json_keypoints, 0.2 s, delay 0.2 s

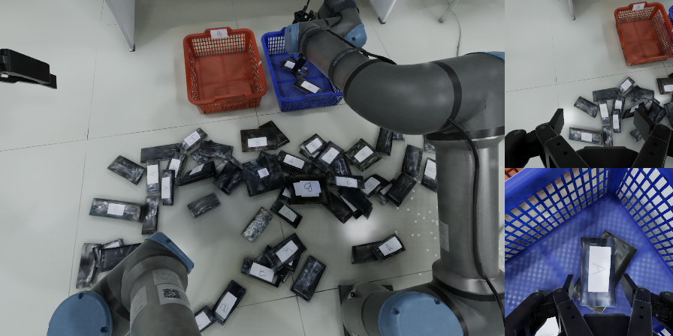R 850 -179 41, 11 28 -95, 91 -41 -1, 65. L 369 368 442, 48 3 -87, 2 -100 -2, 88. Camera 75 1 753, 42 0 -91, 0 -100 1
{"right": {"points": [835.8, -211.7, 155.5, 810.8, -161.4, 41.3, 888.2, -195.8, 40.6]}, "left": {"points": [310.6, 364.4, 546.6, 369.8, 313.9, 440.6, 367.6, 421.5, 442.7]}}

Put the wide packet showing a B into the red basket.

{"right": {"points": [782.4, -172.0, 237.2, 746.4, -137.2, 115.6, 850.1, -164.4, 124.7]}}
